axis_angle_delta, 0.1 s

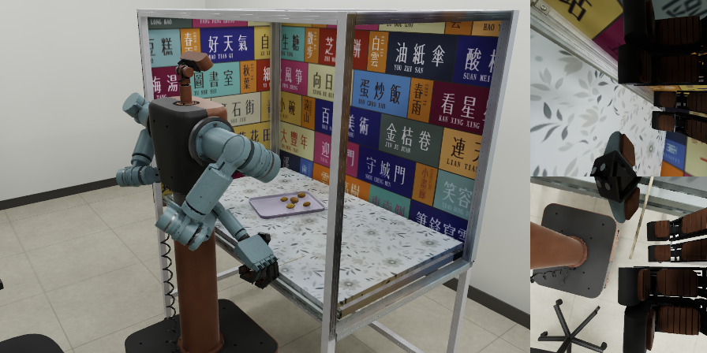R 71 -328 -7, -2 46 -89, 24 87 44, 28, tips -73 -76 105, -74 -111 111, -53 -126 111, -14 -82 62, 5 -92 53. L 356 412 149, 31 1 -95, 69 68 24, 39, tips -73 77 105, -76 124 112, -54 139 112, -12 82 61, 8 92 53. Camera -723 -1440 851, 56 76 -34, 81 -59 0

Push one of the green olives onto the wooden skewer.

right position: 0.0 0.0 0.0; gripper: 2.8; thumb: 0.0 0.0 0.0; index: 0.0 0.1 0.0; middle: 0.0 0.1 0.0; ring: 0.0 0.0 -0.1
left position: 0.0 0.0 0.0; gripper: 4.1; thumb: 0.0 0.0 0.0; index: 0.0 0.0 0.0; middle: 0.0 0.0 0.0; little: 0.0 0.0 0.0
